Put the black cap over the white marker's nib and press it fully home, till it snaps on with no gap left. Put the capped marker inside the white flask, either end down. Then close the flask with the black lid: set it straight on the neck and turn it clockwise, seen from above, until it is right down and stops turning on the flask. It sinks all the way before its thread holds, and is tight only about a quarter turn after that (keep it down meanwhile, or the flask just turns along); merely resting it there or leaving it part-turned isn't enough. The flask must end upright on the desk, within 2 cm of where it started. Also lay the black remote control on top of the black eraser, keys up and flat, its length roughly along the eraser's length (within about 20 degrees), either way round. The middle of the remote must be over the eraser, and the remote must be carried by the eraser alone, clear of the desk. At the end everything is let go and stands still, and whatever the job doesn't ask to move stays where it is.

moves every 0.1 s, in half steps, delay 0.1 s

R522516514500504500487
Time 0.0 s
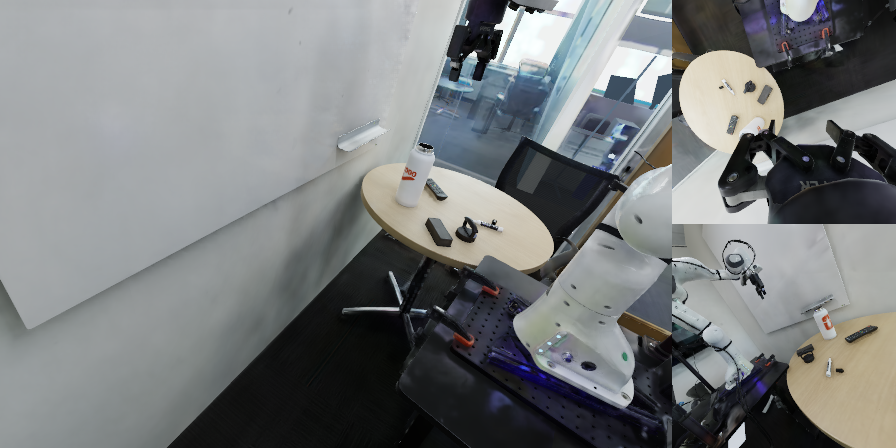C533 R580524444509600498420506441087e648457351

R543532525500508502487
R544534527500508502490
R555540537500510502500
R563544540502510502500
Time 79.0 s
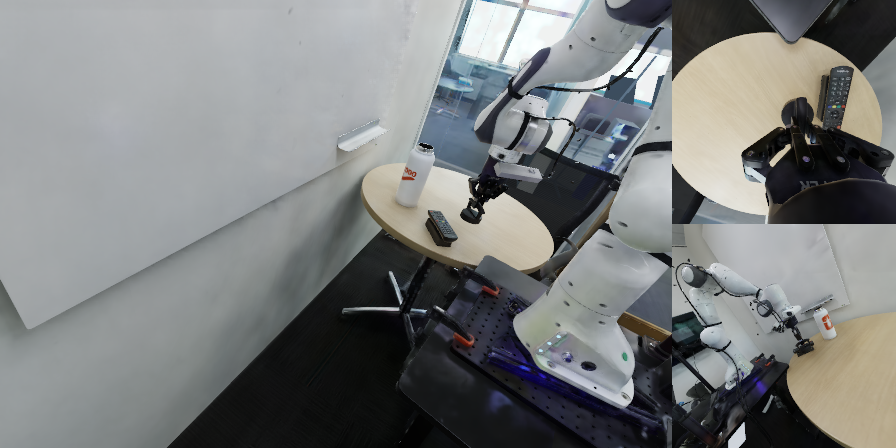C533 R640611478498600501401499486018e628467392

R452406551499456496490
R452406561499450494490
R453408566497446493490
R455408566497446493490
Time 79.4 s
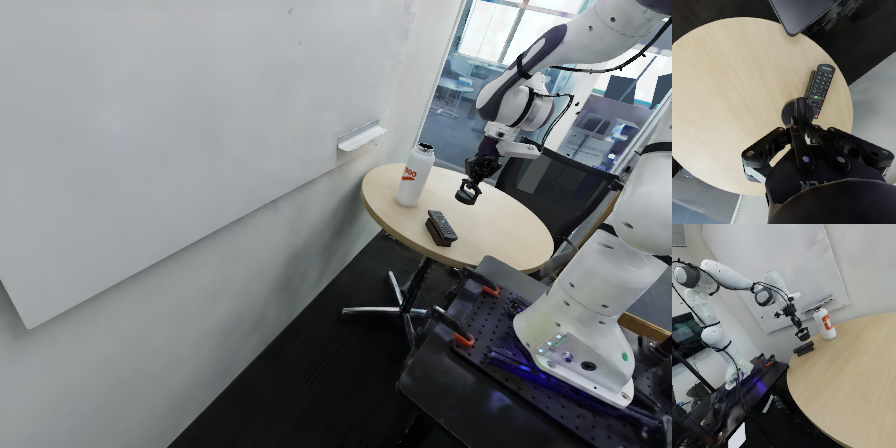C533 R631597485497600501407498463018e631464387

R455410568497444491490
R453410570497444491490
R451412569499444492490
R449412569499444492490
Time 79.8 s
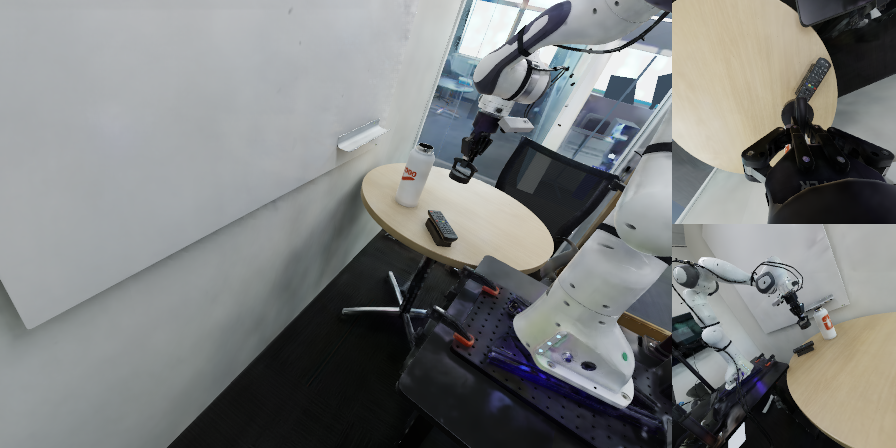C533 R622583493496600501421498439018e630463386

R451414571498444490490
R450420573498444490490
R449428579498444488490e464528549
R447448583498446488490
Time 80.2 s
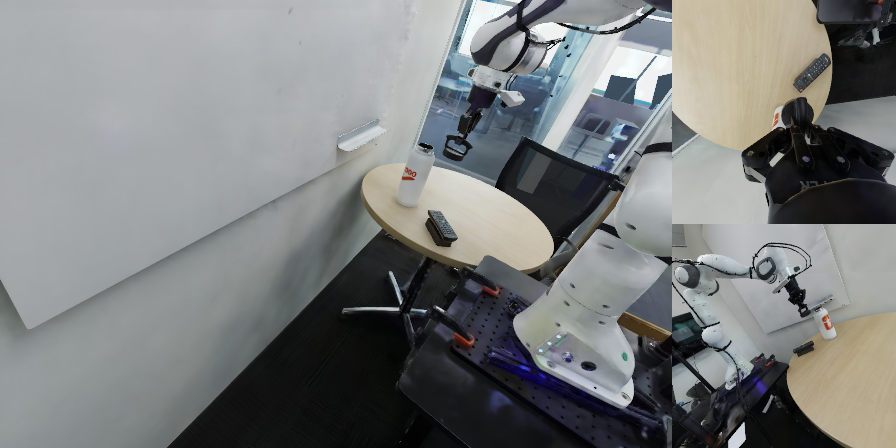C533 R613569501494600501442498419018e629464387

R446466587498448488490
R464488573498462488490
R467508572498466488490
R465520567498468490490
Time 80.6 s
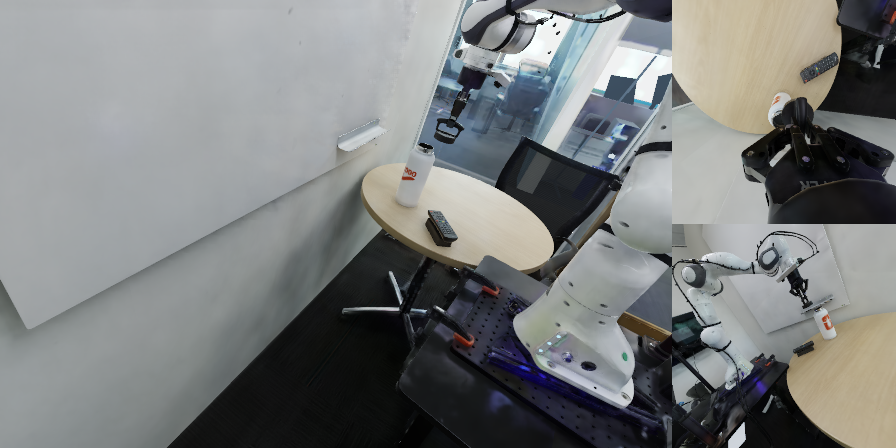C533 R606562509496600502462500407018e625467392

R464522565497470491490
R467520554497478491490
R475526547497484493490
R478530539497490493490
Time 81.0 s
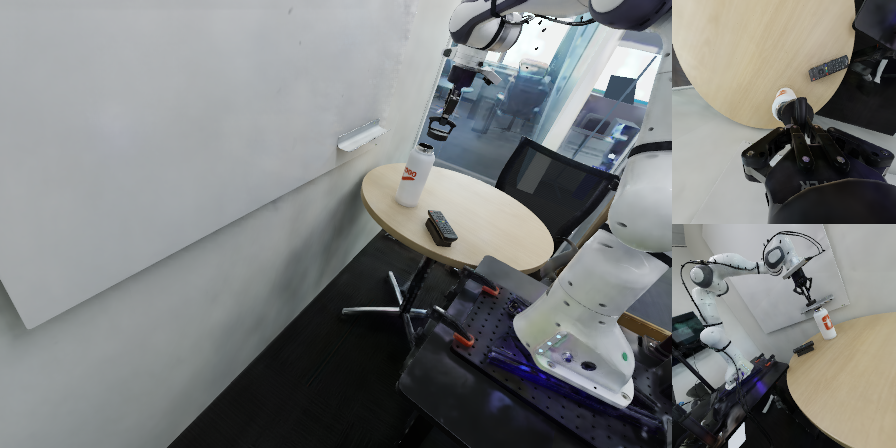C533 R601564515498600502475501403018e622471398

R483532534497492495490
R483530530497492495490
R484528528497494495490
R484526526497494495490
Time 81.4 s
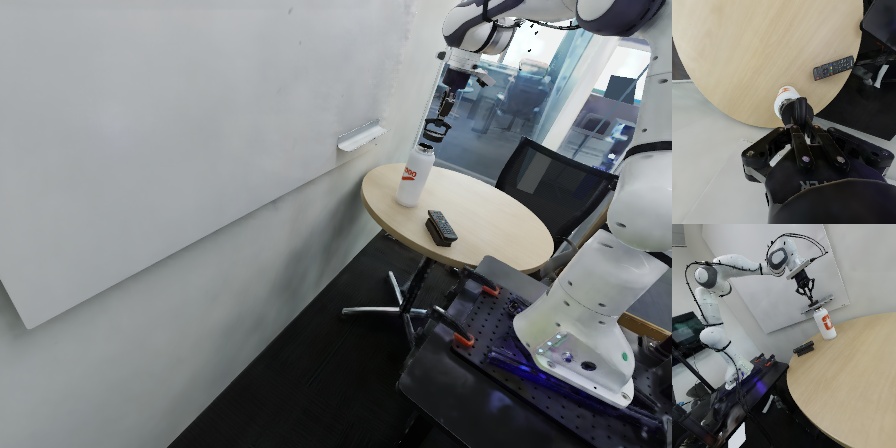C533 R600567517498600501479501402018e620474401

R484526526497494495490
R484526524497494495490
R487522520
R489518519
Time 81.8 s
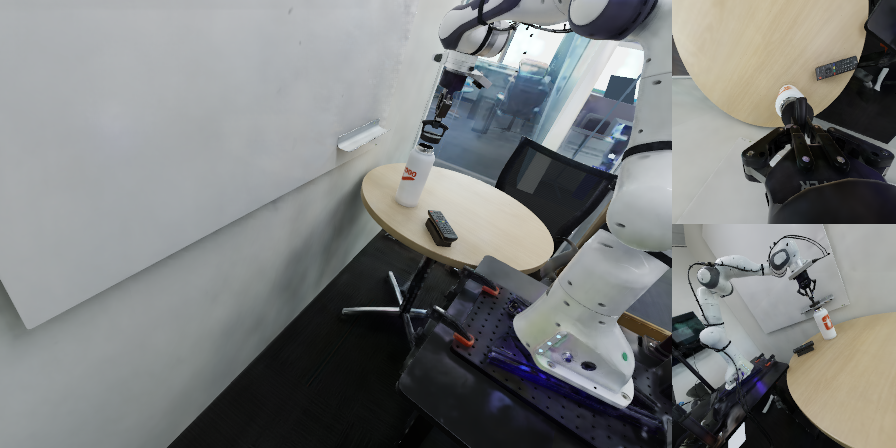C533 R599569519499600501482501402018e620475402

R491514517
R492512515
R492512513
R492514513
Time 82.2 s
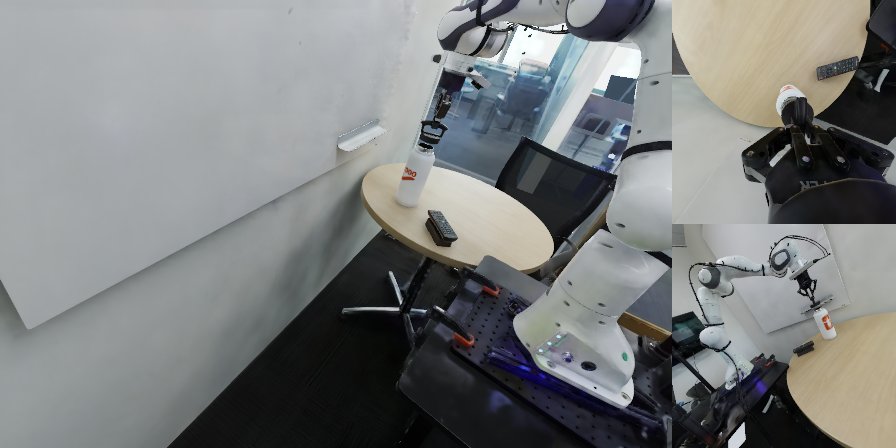C533 R598569519499600501482500402018e619476403

R492512513
R494510511
R497504508
hold
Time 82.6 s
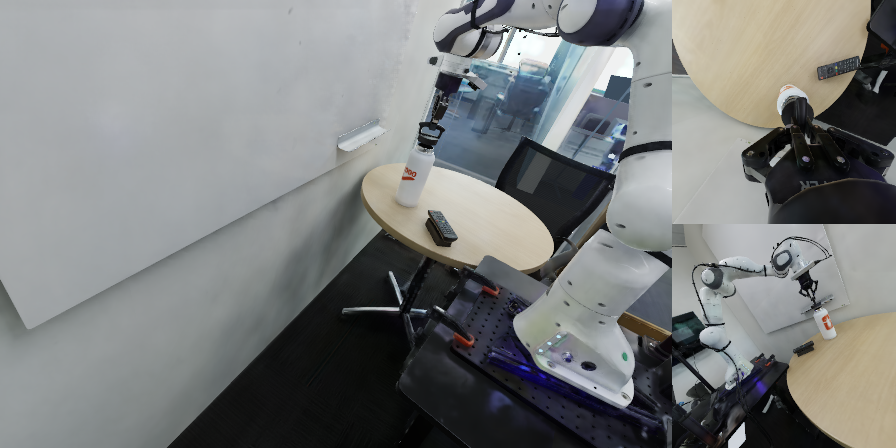C533 R597571521500600500483500401018e618478405

R502496500
R502494498
R503496496
R503498496
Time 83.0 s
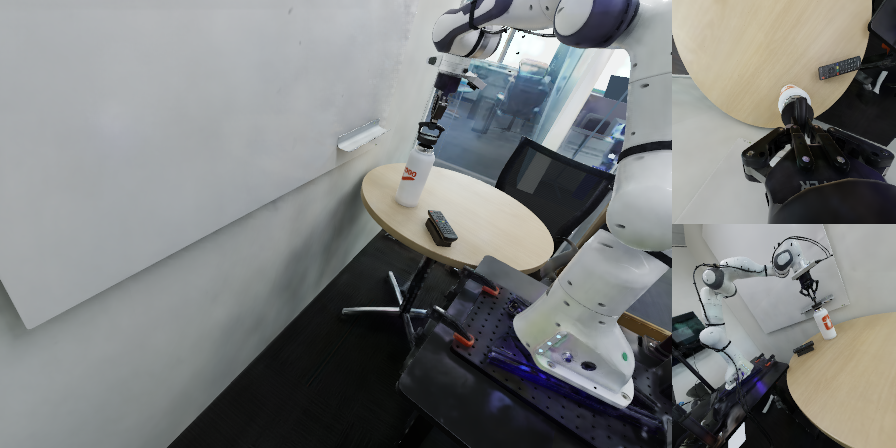C533 R597571521500600500483500401018e617478406

R501498494
R501498494
R501498494
R501498494
R501498494
R501498494
R501498494
R501498494
R501500494
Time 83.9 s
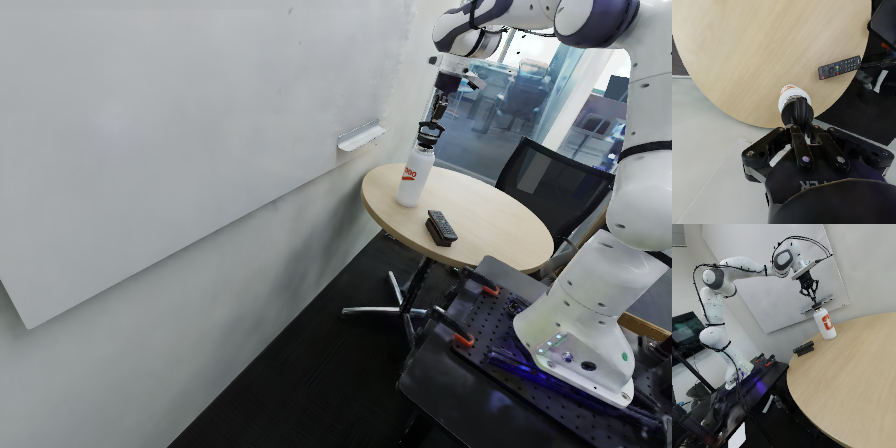C533 R597570521500600500482500402018e618478405

R501500496
R501502496
hold
hold
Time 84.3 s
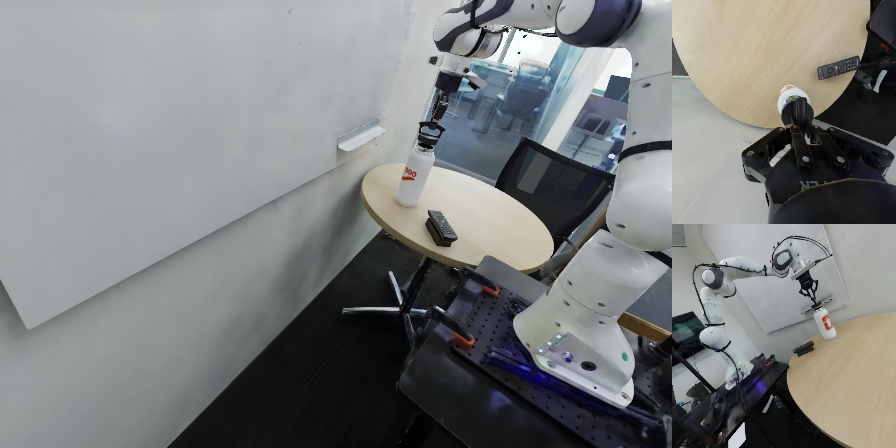C533 R598570521500600499482499402018e618478405

hold
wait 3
R499506504
R499512504
R497520504
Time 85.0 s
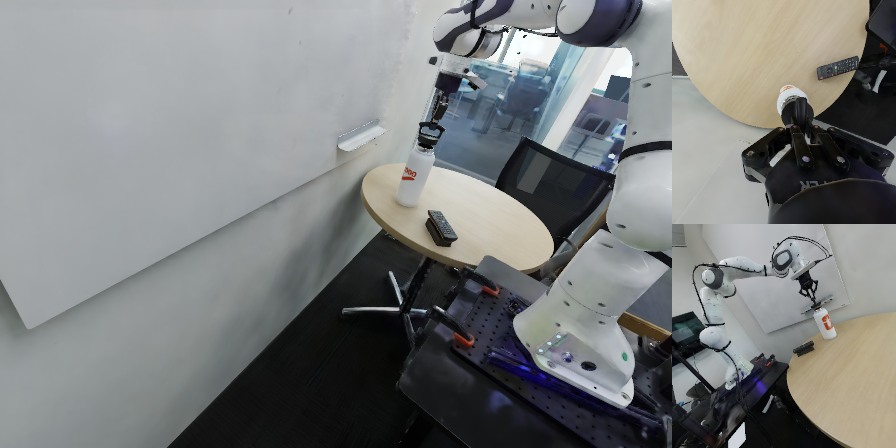C533 R598571520500600499482499402018e618478405

R497526506
R497530508
R497534508
R496528510
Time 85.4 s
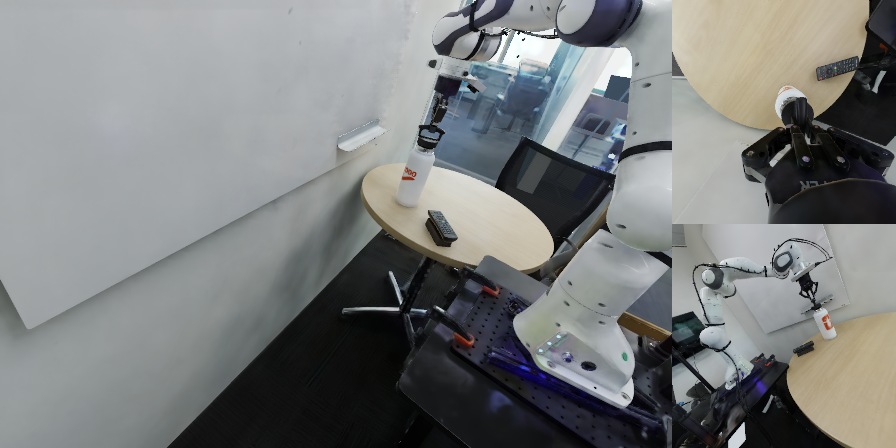C533 R598573519501600499482499402018e617478405

R495528507
R495532503
R496534501
R497538495
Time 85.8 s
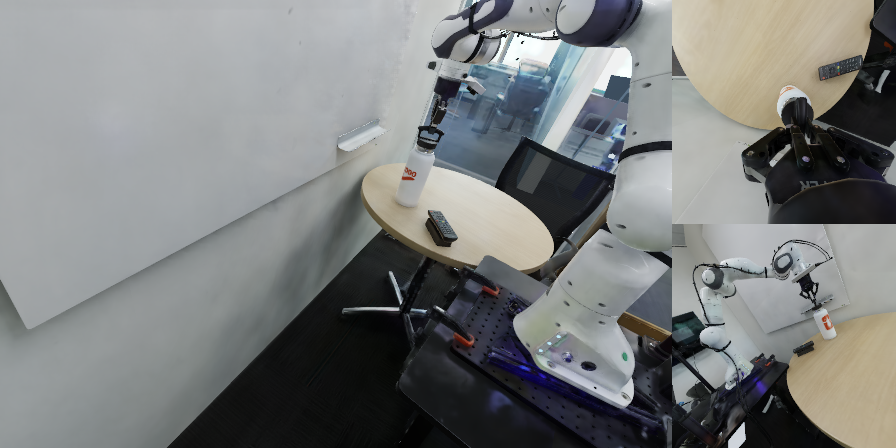C533 R598575520501600500482500402018e617478405

R496536497
R496530499
R495522503
R496520501
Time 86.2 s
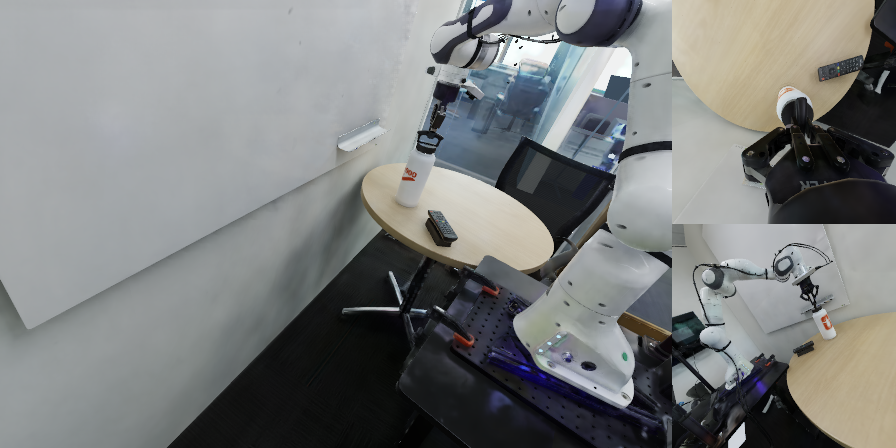C533 R598577519501600500482500402018e617478405

R496518499
R496518499
R496518499
R496518499
R496518497
R496518497
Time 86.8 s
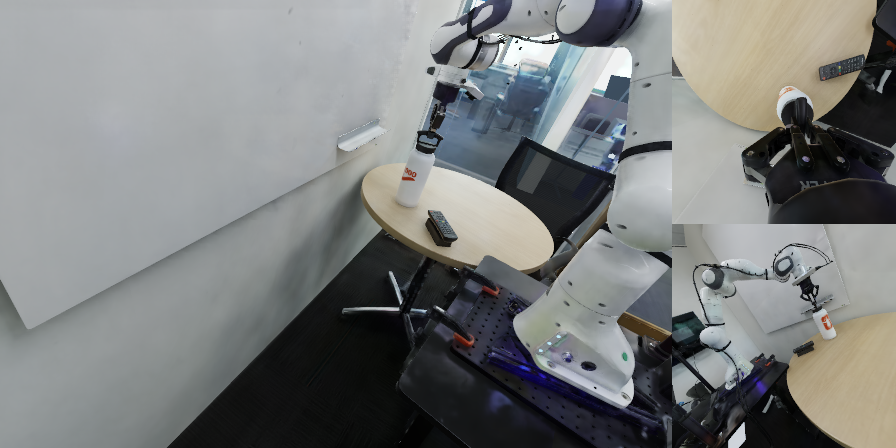C533 R598577519500600501482501402018e617478405

R498518498
R498518498
R499518496498516502490
R499518496498532502490
R499518494498562500490
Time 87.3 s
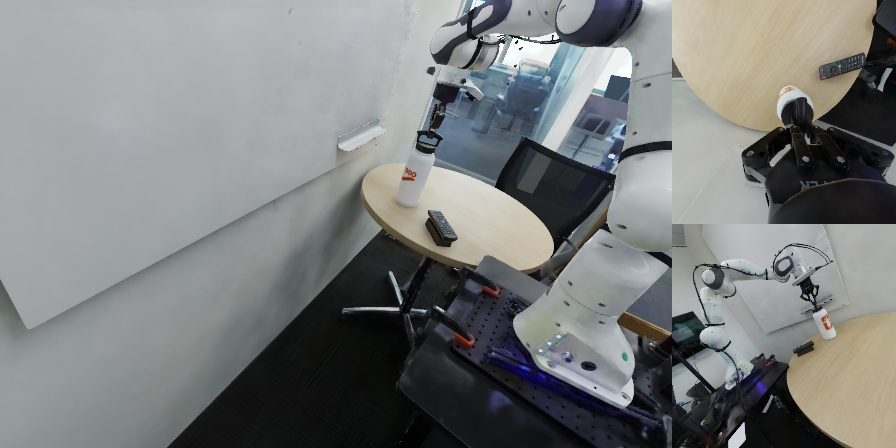C533 R598578519500600501476501403018e617478405

R497518493498588500490
R497518495498604500490
R497518495498610500490
R498518498498614498490
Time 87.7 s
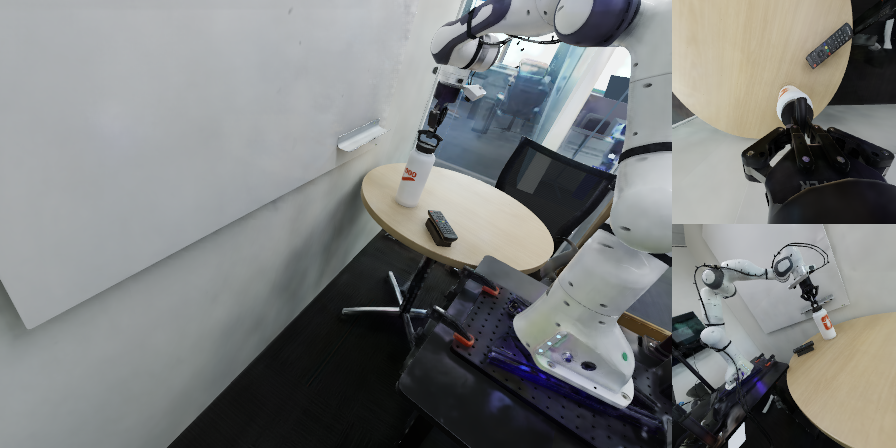C533 R598577519499600501434500425018e616478404

R498518498498616498490
R498518500496616497490
R498518500496616497490
R500518500496598497490
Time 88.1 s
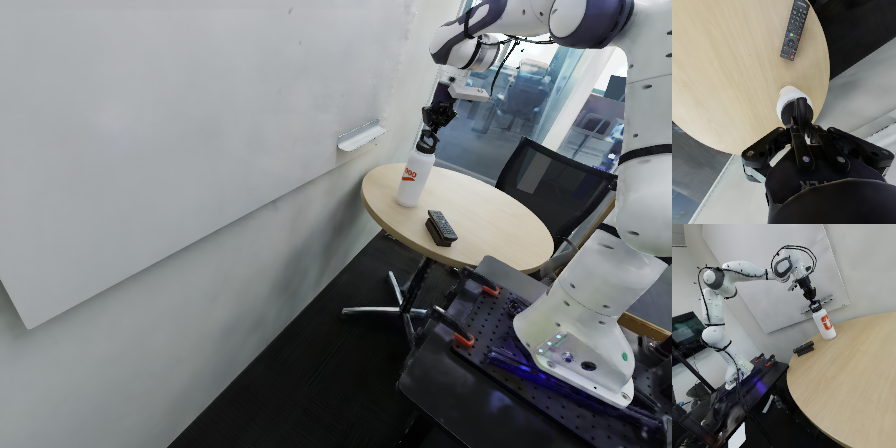C533 R598577519499600501403499476018e613478403

R500516500496578497490
R500516498496564497490
R500516498496558497490
R498516498496556497490
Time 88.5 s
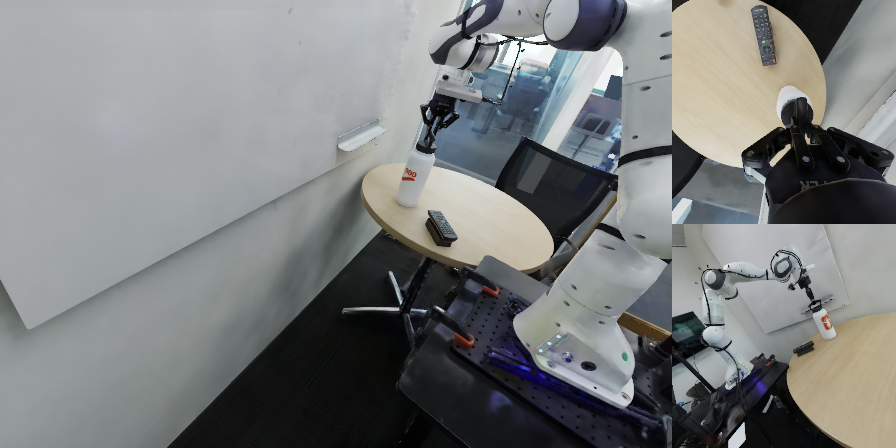C533 R598578519498600502401498513018e611478402

R498516498494556497490
R498516498494540497490
R496516497494524497490
R496516497497512495490
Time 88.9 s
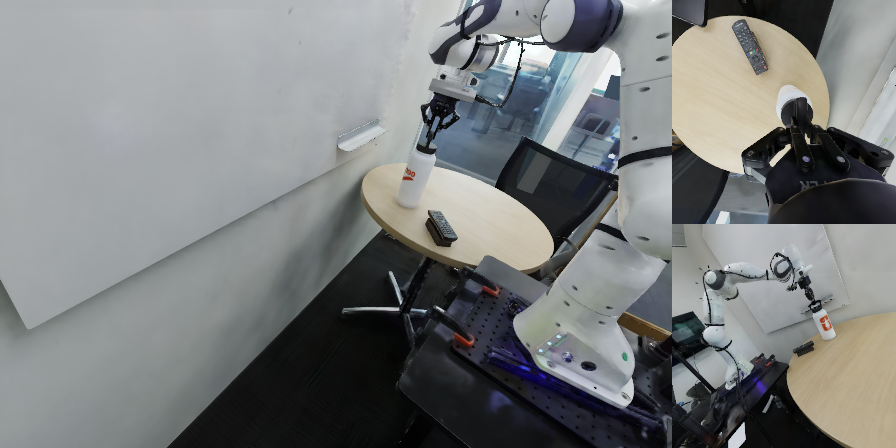C533 R598578519498600502406498534018e610479402

R496516499497506495490
R496516499497502495490
R498516500
R498516500
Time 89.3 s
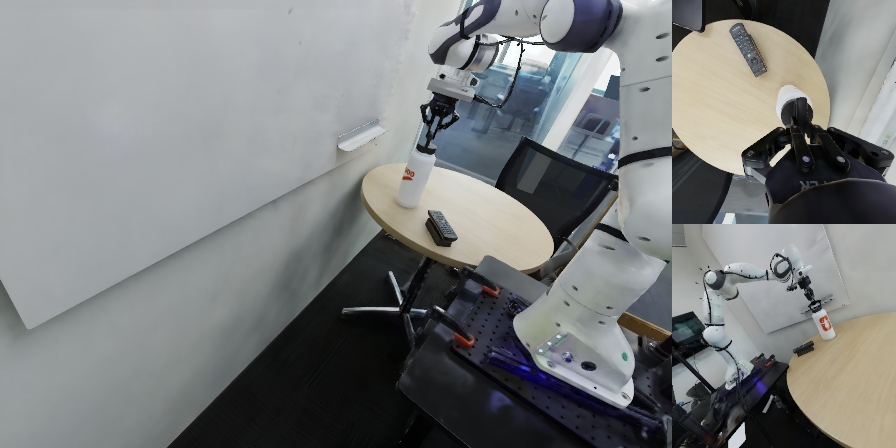C533 R598578519499600502407498536018e610479402

R498516500
R500498500497502495527
R500478500497502495527
R500442500497502495526
R500406502497500495517
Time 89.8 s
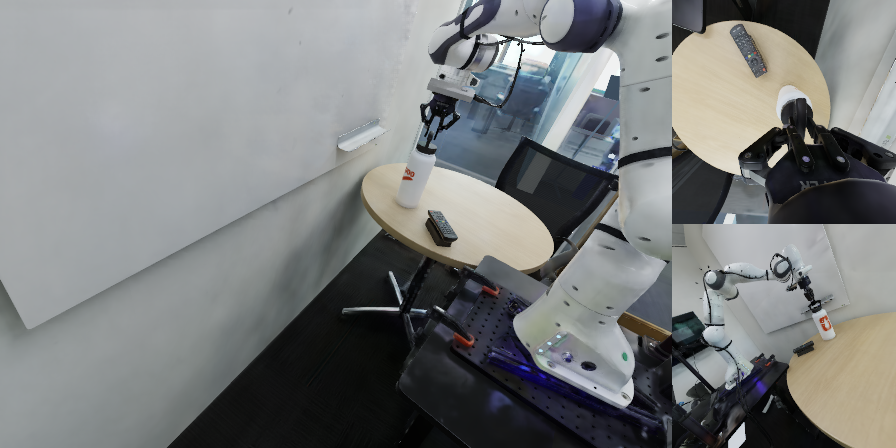C533 R598577518499600501407499537036e610478401

R499370504498500498507
R502348502
R506380501
R508422499499500494500
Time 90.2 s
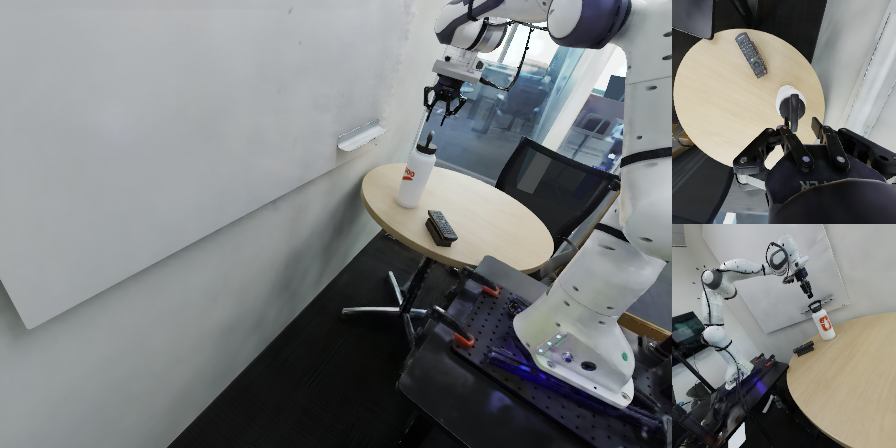C533 R597561519497600501407497536044e612476400

R508462499497500491500
R508484501497500491500
R508488503497500491500
R507488505497500491500
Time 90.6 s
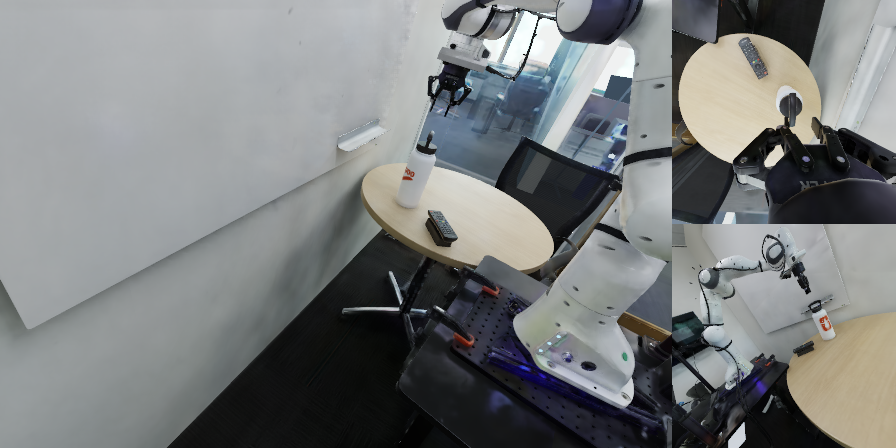C533 R598557518497600500407497536044e613475399

R505488507499500492500
R503490509501500494500
R503496509
R503500505
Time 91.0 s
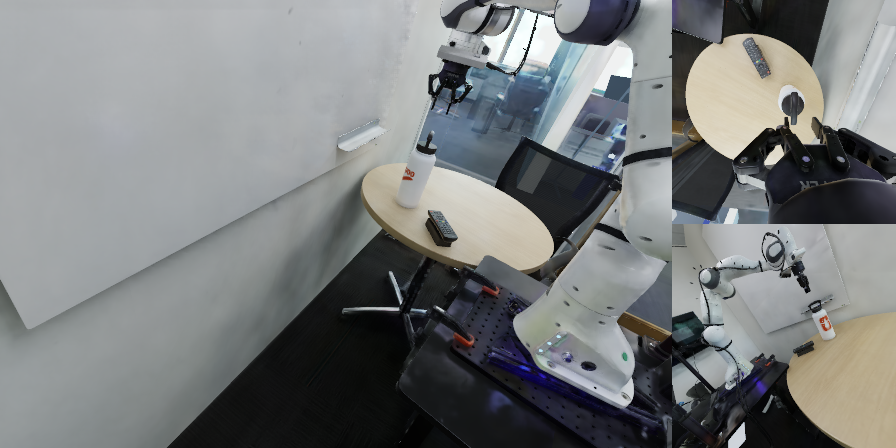C533 R598556518500600500407500536044e613475399

R504502503
R504500503
hold
hold
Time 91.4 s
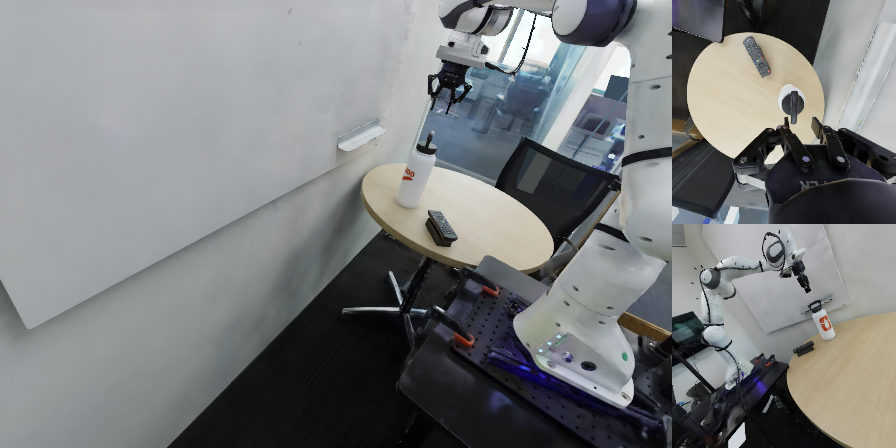C533 R598556519501600500407501536044e612476399

hold
hold
hold
hold
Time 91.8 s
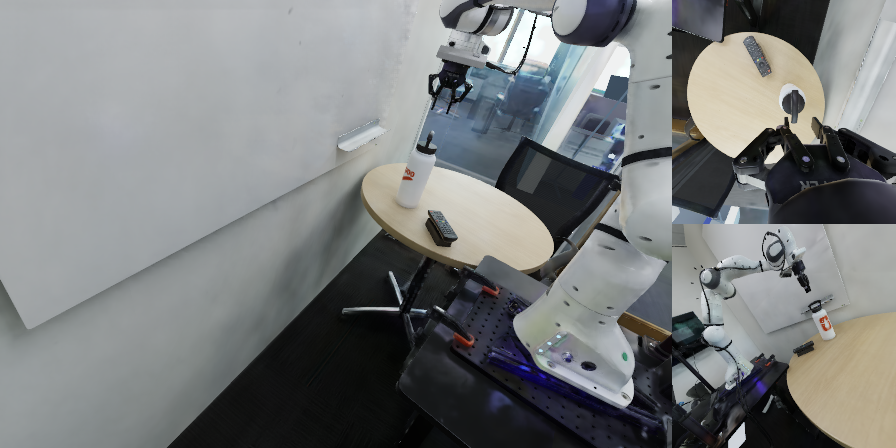C533 R598556519501600500407501537044e612476400

hold
hold
hold
hold
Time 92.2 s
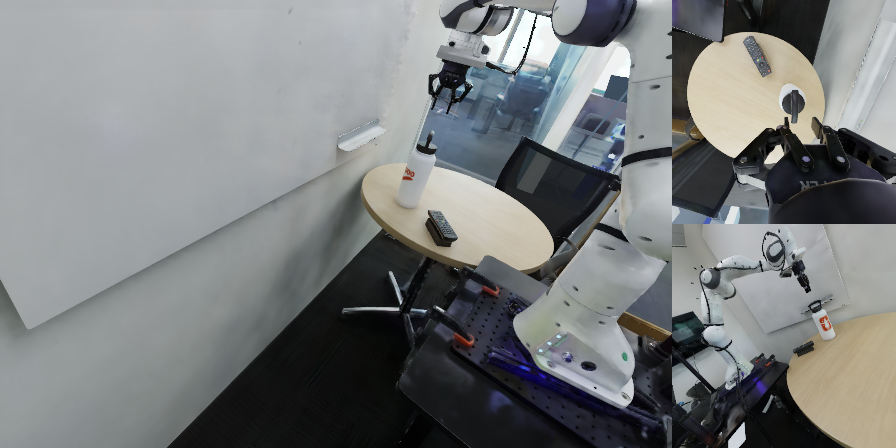C533 R598556519501600500407501537044e612476400

hold
hold
hold
hold
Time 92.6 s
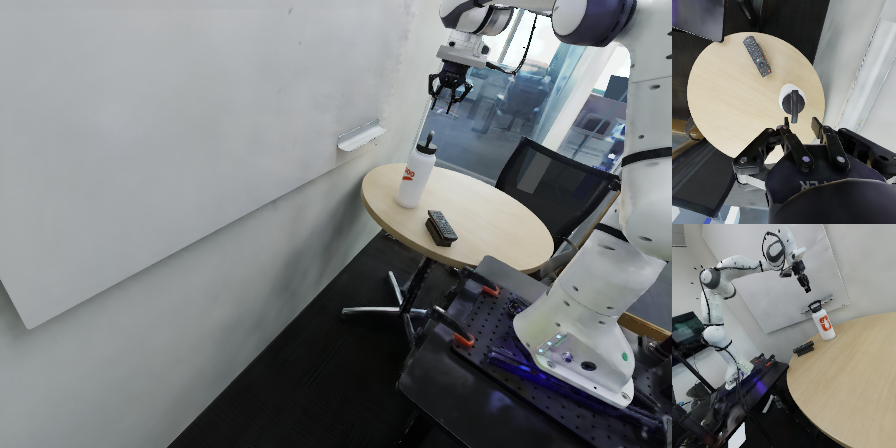C533 R598556519501600500407501537044e612476400

hold
hold
hold
hold
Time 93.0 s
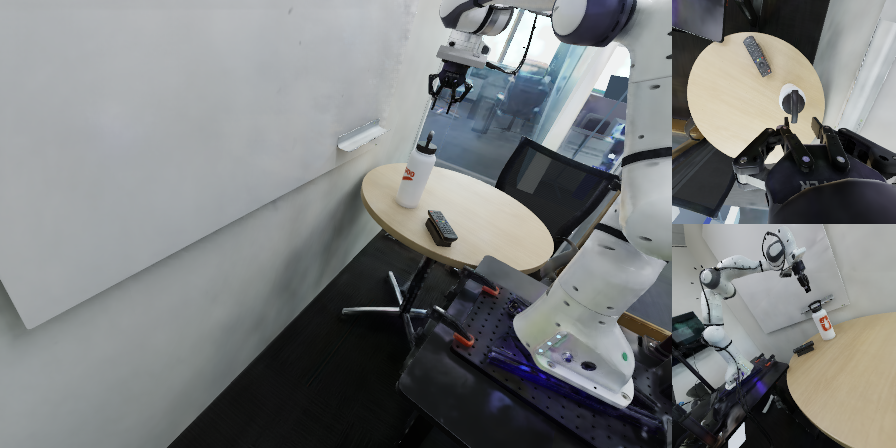C533 R598556519501600500407501537044e612476400

done
